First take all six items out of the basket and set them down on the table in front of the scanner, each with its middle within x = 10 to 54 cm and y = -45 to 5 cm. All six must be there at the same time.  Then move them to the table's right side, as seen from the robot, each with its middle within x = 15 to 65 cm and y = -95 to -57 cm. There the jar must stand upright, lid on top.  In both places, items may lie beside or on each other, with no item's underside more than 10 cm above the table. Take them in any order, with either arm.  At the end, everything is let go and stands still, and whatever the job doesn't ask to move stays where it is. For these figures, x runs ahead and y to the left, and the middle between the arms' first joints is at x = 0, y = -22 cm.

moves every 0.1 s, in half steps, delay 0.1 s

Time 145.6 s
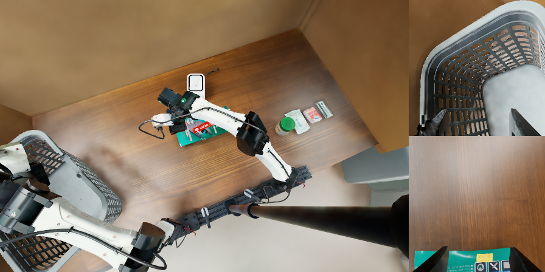C571 R464713332459591491469496595052 L372641271428561533568554550045

hold
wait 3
R502530501502502494500
R502560501504502489500
R504594501507502481500
R509618499508504475500
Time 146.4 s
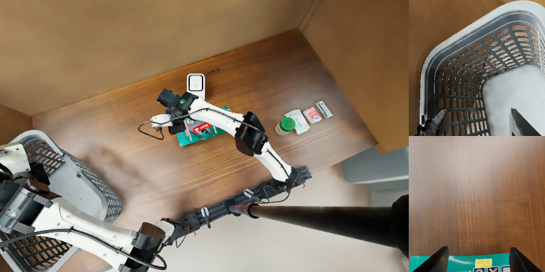C571 R462717333460591491469495595052 L372641271428561533568554550045

R514606501507504477500
R518584503506504479500
R515546506507504488500
R510522508507504492500
R509512505506504496500
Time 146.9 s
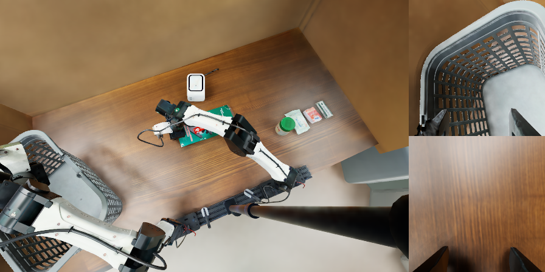C571 R463732332469595493468497595052 L372641271428561533568554550045

R509510504504504495500
R509510504502504494500
R510510502502504494500
R510510502501504496500
R509510499
